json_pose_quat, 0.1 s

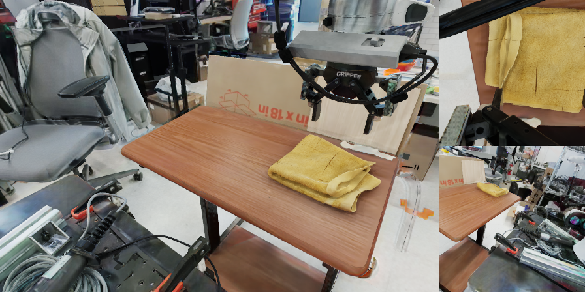R 641 -207 117, 4 -1 -100, -1 100 -1, 88. Camera 191 -323 349, 61 58 -53, 66 -75 -6
{"arm": {"position": [0.641, -0.207, 0.117], "rotation": [0.022, -0.005, 1.000, -0.007], "gripper": 0.088}}

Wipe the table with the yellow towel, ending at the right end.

{"arm": {"position": [0.632, -0.203, 0.124], "rotation": [0.015, -0.007, 1.000, -0.003]}}
